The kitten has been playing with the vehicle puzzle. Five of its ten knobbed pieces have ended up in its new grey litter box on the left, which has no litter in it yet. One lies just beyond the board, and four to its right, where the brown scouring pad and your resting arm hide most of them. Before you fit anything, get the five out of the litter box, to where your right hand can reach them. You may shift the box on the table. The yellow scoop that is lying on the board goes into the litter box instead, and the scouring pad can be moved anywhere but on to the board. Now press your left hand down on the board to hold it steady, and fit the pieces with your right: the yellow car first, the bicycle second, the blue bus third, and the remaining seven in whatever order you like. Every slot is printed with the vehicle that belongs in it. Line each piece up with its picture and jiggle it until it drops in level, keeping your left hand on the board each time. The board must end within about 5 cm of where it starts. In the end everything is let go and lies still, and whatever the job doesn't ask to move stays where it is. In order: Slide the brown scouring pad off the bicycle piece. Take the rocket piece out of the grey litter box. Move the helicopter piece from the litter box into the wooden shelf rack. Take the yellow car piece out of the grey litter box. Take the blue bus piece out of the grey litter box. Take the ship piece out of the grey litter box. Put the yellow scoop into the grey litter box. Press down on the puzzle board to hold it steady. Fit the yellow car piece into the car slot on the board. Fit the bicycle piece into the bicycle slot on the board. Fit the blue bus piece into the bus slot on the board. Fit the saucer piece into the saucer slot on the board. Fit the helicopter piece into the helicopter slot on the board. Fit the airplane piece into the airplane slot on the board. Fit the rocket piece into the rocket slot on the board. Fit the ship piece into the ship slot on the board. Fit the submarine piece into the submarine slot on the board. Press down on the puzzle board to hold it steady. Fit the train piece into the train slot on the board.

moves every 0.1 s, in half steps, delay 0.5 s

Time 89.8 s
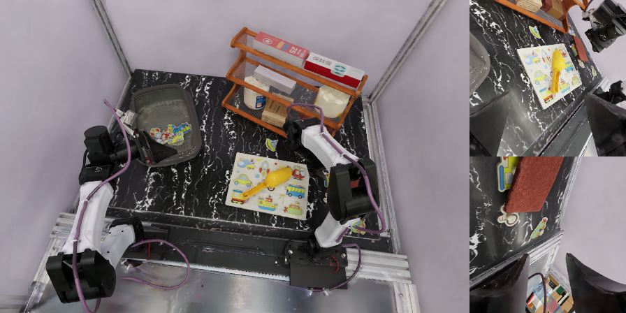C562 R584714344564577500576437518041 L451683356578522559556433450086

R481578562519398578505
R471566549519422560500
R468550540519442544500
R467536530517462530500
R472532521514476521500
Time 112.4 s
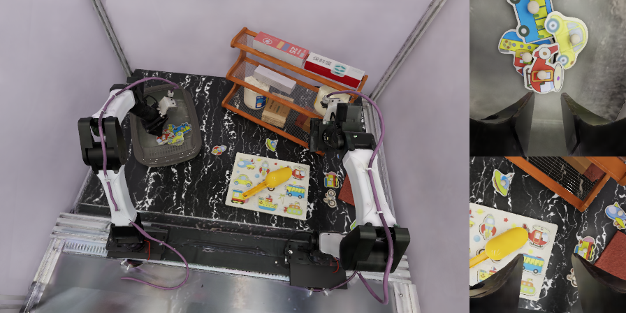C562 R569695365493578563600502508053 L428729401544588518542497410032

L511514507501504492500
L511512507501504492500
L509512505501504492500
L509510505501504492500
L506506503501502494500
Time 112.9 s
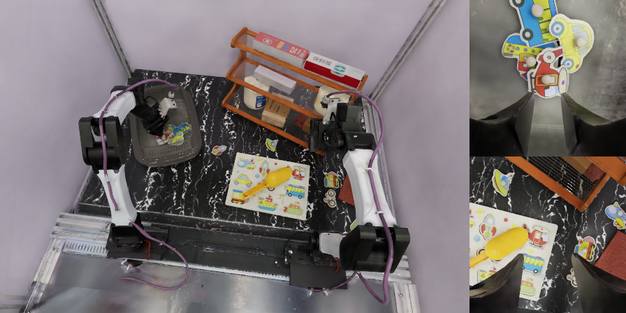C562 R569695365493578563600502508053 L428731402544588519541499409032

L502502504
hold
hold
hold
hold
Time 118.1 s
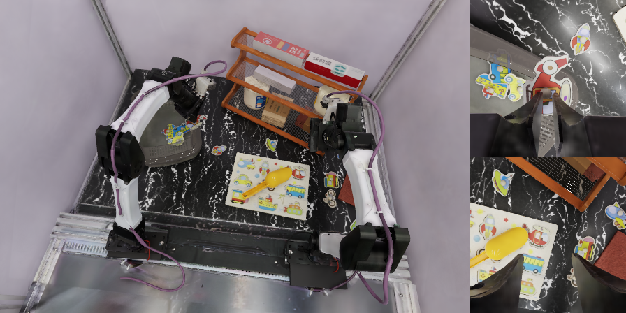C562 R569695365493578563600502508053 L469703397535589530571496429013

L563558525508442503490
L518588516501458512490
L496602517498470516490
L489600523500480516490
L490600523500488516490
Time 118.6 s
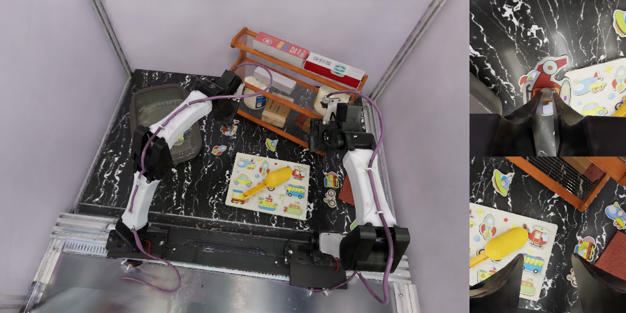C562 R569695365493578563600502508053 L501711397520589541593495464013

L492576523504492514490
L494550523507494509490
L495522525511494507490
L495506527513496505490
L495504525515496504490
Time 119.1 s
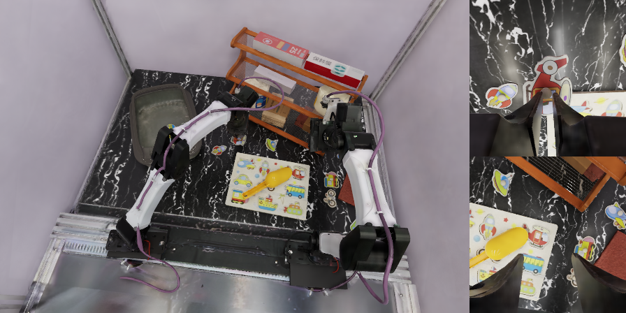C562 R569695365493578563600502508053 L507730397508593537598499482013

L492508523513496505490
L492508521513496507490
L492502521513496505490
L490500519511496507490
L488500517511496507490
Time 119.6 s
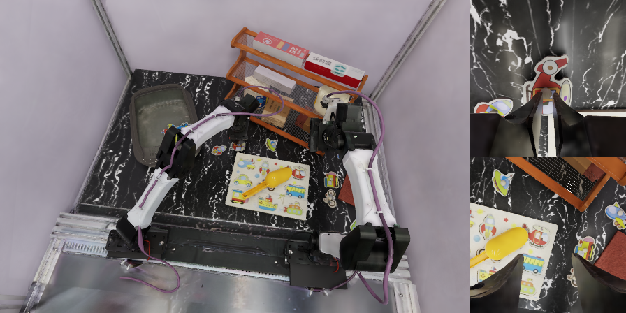C562 R569695365493578563600502508053 L507739397505594534599501484013

L488498515509496507490
L489498513509496507490
L489498511507496507490
L491498509505498506490
L495498507
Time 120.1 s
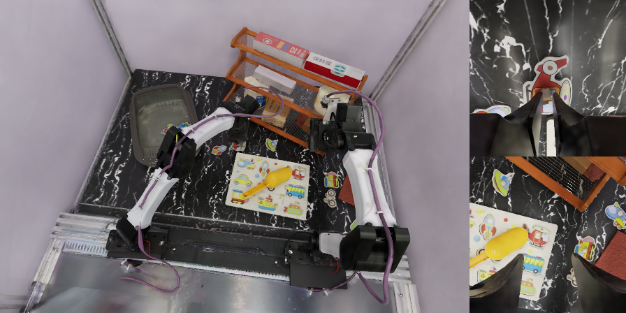C562 R569695365493578563600502508053 L507741397505593535599501484013

L498498504
hold
hold
hold
L502498500500500498515
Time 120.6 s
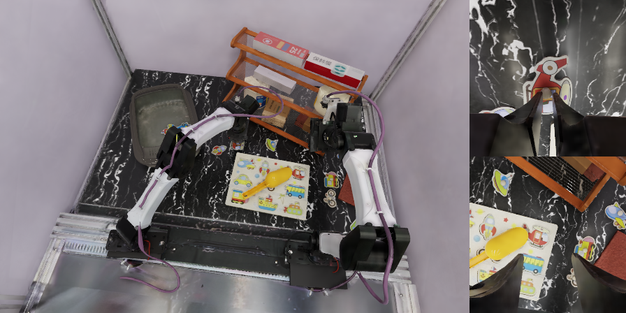C562 R569695365493578563600502508053 L506741399502592538599504485013

L502498500500500498515
L500498500500500500514
hold
hold
hold
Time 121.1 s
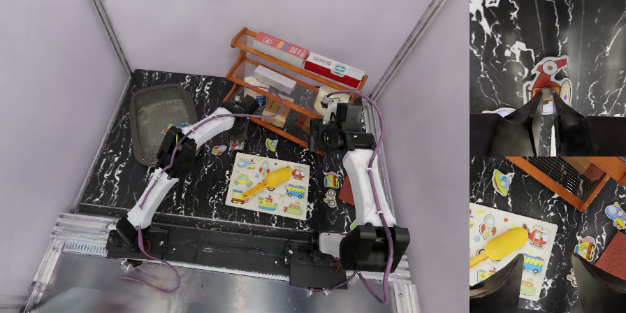C562 R569695365493578563600502508053 L506741399501592539599505486013

hold
L500484500502500498500
L502468500504500496500
L502428500507498491500
L502386500512496485500
L484344502514494480500
L468310506515490474500
L424322508510486477500
L384358509498480482500
L346404505487478489500
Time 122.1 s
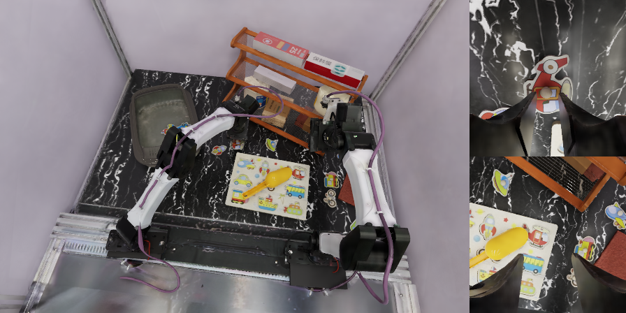C562 R569695365493578563600502508053 L506741399501592539599505486027

L329434501479478492500
L326446493475480495505
L332440488477484494505
L337434486479486494506
L343426485483488492500
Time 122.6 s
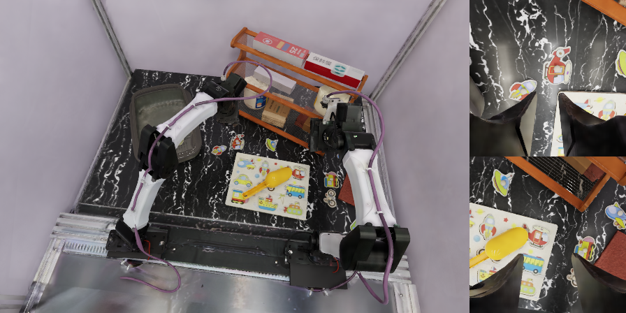C562 R569695365493578563600502508053 L495712402508588546600494494027

L368444486485490492500
L389472482481492494500
L433528477477496496500
L465574478475498497500
L494622481472502497500
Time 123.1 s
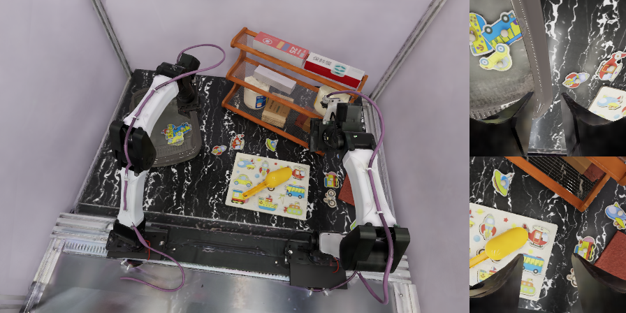C562 R569695365493578563600502508053 L460705406501594534599493515032

L503646490472500497500
L509636505481500496500
L507624511485498496500
L507590511493496495500
L507562511497496494500
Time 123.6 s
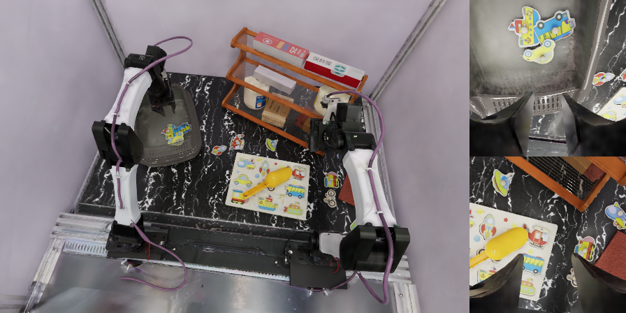C562 R569695365493578563600502508053 L440705405498597523597495526033

L505540509499496494500
L505528508
L504526504
L504524502
L504520498
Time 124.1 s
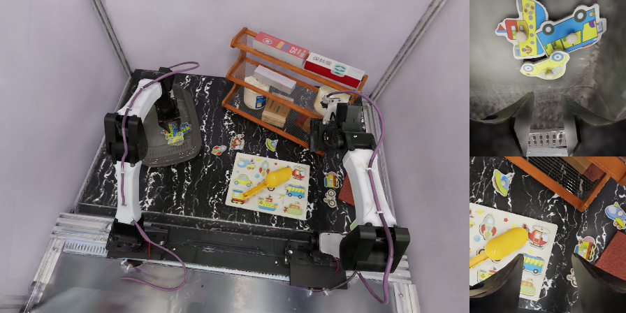C562 R569695365493578563600502508053 L441729404497600508597501526033

L504518498
L502516496
L501514494
L501514494
L501512494
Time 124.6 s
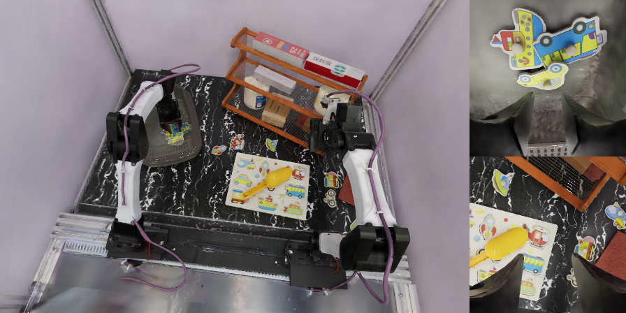C562 R569695365493578563600502508053 L441732405497600509596500527033

L500506498
hold
hold
hold
hold
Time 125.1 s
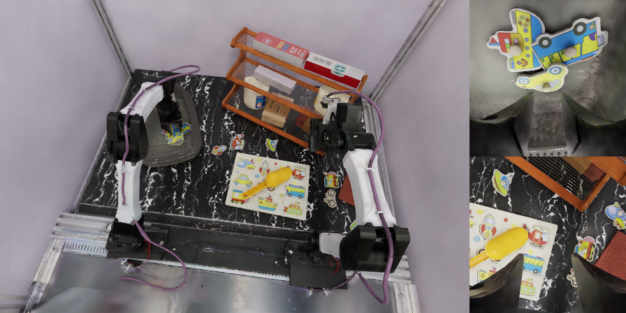C562 R569695365493578563600502508053 L441733405498600509596500527033

hold
L501502494
L501502488
L502502480
L504494479
L506480485508500499500
L509464495512500499500
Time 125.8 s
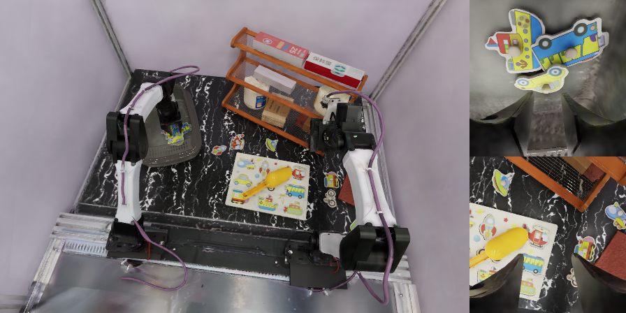C562 R569695365493578563600502508053 L441734405500600508596498528033

L511458507516500498500
L509462513516500498500
L507472511512502499500
L507478509510502499500
L507480509510502499500
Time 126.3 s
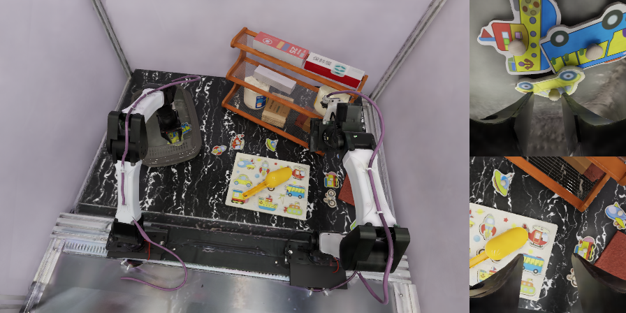C562 R569695365493578563600502508053 L440741398498600501596501529033

L507482509510502499500
L509484509508502499500
L509484511508502499500
L507486509508502499500
L509488507508502499500
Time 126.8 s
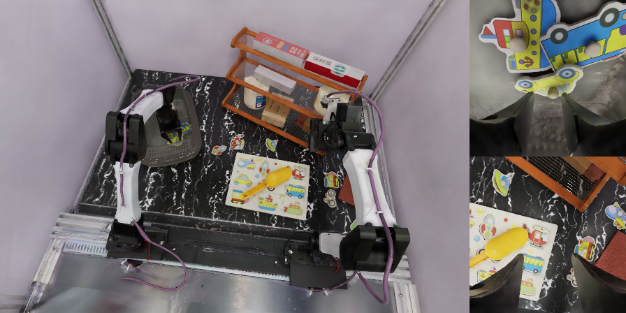C562 R569695365493578563600502508053 L440740399499600504596500529033

L507490507506502499500
L507490505506502501500
L507492505506502501500
L507494505506502499500
L509494505506502499500
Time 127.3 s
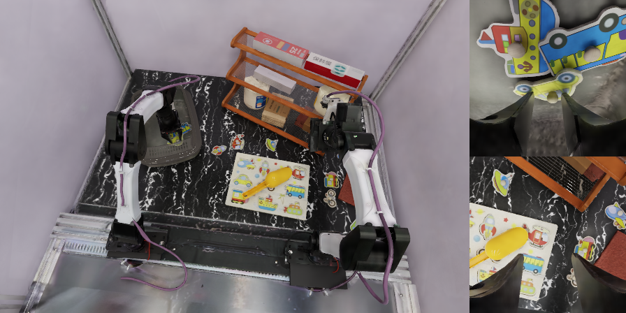C562 R569695365493578563600502508053 L441741399499600505596499529033

L509494505506502499500
L507494505
L507492505
L509494505
L507494505
L507492505
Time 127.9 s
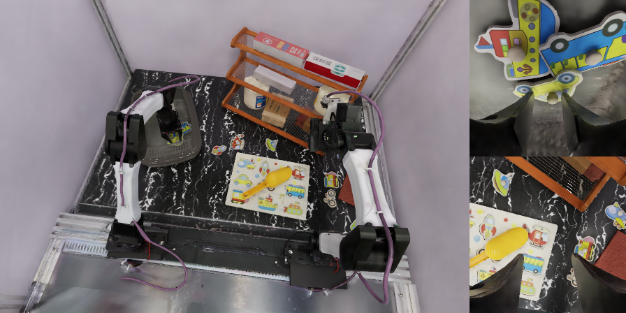C562 R569695365493578563600502508053 L441742399499600506596499529033

L507494505
L507494505506502501466
L507492505506502501466
L507494505504502502478
L502494504502502504489
L502494504502504504489
L502494502502502504489
L500488502
L500480502
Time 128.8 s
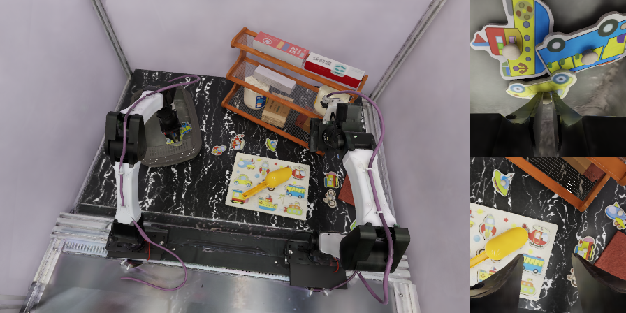C562 R569695365493578563600502508053 L441741400501600507595497530012

L495462509510502503490
L491442513517500504490
L486406520525500505490
L485374526533500506490
L487338524531502505490
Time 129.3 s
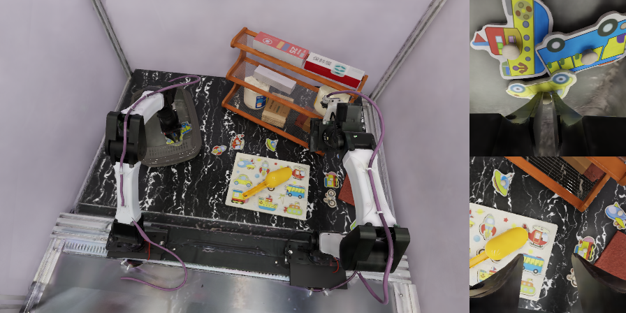C562 R569695365493578563600502508053 L441741400500600507596498529012

L490318517527504503490
L502320502516506502490
L511334477506508503490
L537382436492510505490
L562424407483514506490
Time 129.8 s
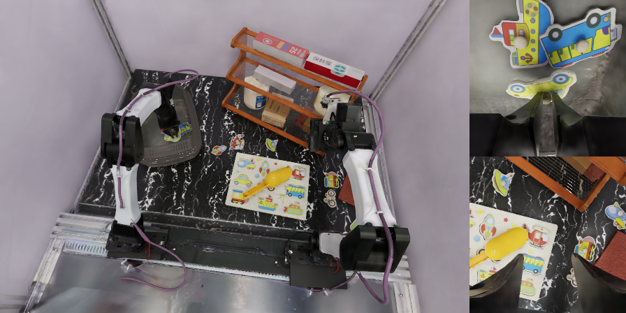C562 R569695365493578563600502508053 L440732402497599516596498530012

L589478379473516507490
L606504369470514505490
L612518367470512505490
L610522369472510505490
L609522377474508503490
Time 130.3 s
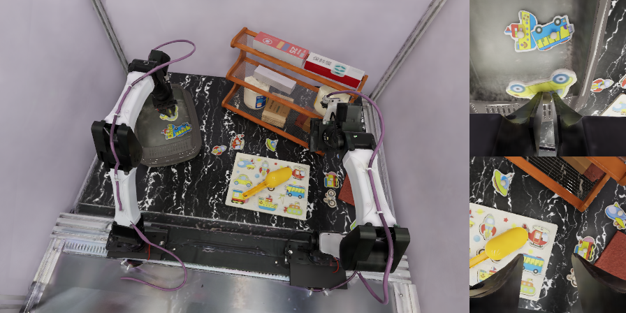C562 R569695365493578563600502508053 L443705405497596528596495526012

L608524381476508503490
L595534395476506501490
L580552409476504501490
L551584436478502500490
L532612460480500500490
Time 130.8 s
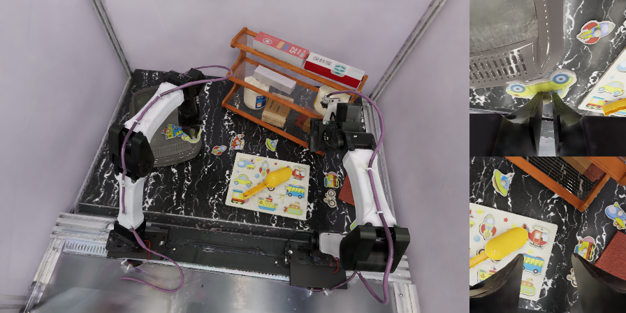C562 R569695365493578563600502508053 L467710382495599511599504512012

L516620484484500498490
L514612498489500495490
L515582506495500492490
L515556508497500492490
L513534507497500494490
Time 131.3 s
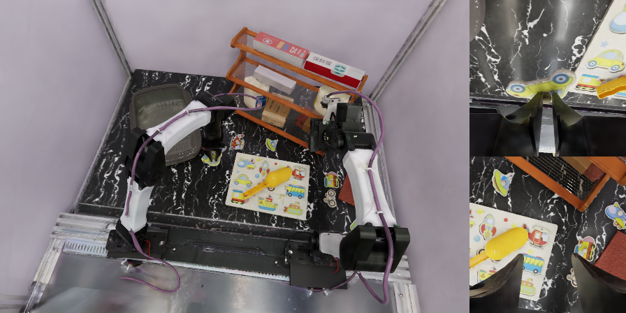C562 R569695365493578563600502508053 L483718365494600501600506502012

L508524503
L502520498
L497518494494500499490
L497516492494500499490
L497514492494500499490
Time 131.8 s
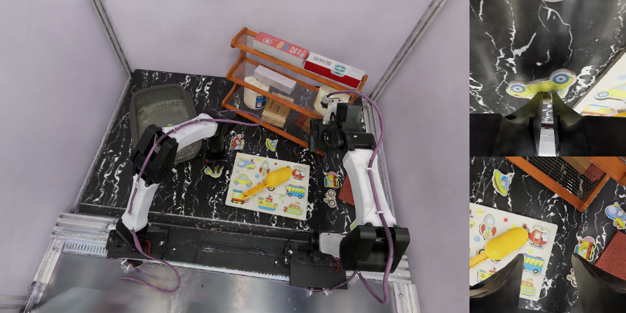C562 R569695365493578563600502508053 L484738362492600495600508502012

L497510494494500499490
L497506494494500501490
L497504492492500501490
L495504492492500501490
L497504492492500501490
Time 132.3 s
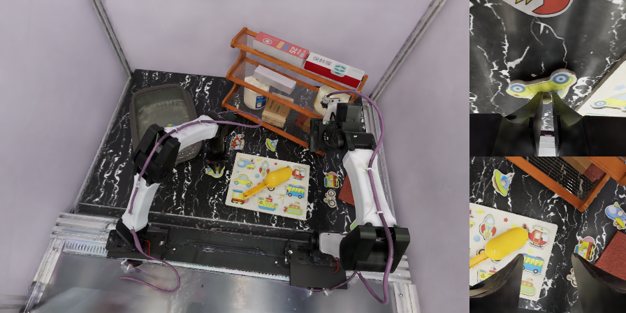C562 R569695365493578563600502508053 L485741364494600496600506502012

L497502494494500501490
L498500496
L498496500
L498496500
L496496500
L496496502
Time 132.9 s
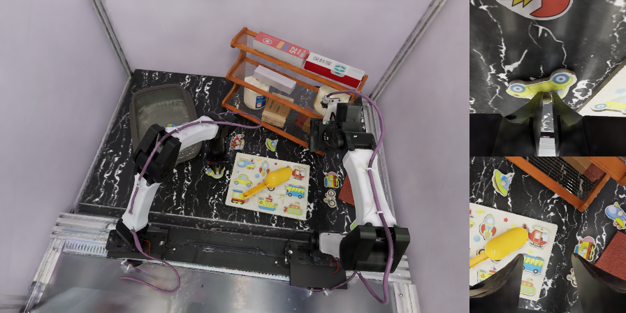C562 R569695365493578563600502508053 L486742363494600496600506502012

L498496502
hold
hold
hold
hold
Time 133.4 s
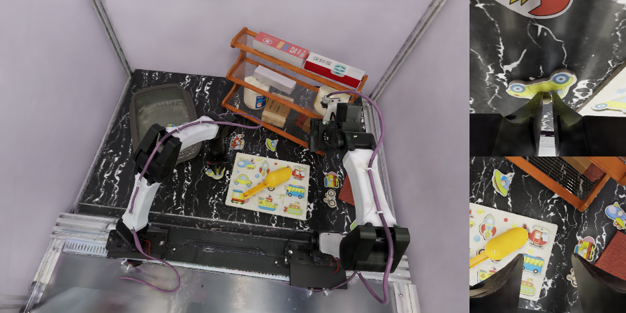C562 R569695365493578563600502508053 L486743363495600494600506502012

L500500500500500500515
L500500500500500500515
L500500500500500500514
hold
hold
hold
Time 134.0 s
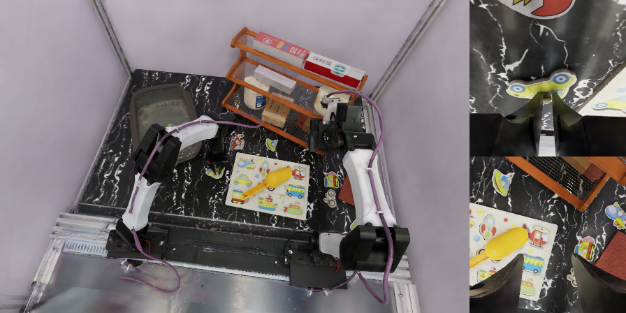C562 R569695365493578563600502508053 L485742363495600494600506502012

hold
L500484500
L500470500502500498500
L502428500504500496500
L500392500505500493500
L498344502509498491500
L496312504511496491500
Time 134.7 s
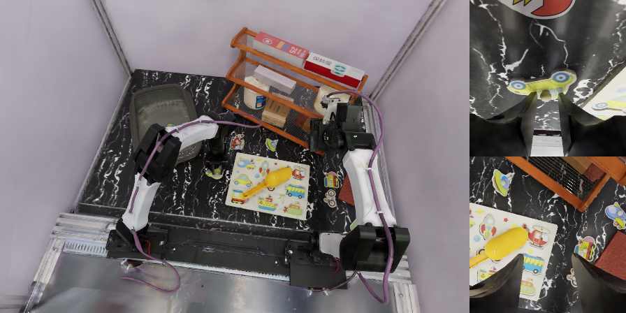C562 R569695365493578563600502508053 L485742363494600494600506502026

L472324515511476493500
L446356522508458499500
L408416540501424506500
L388456563501398508500
L377482584505378509500
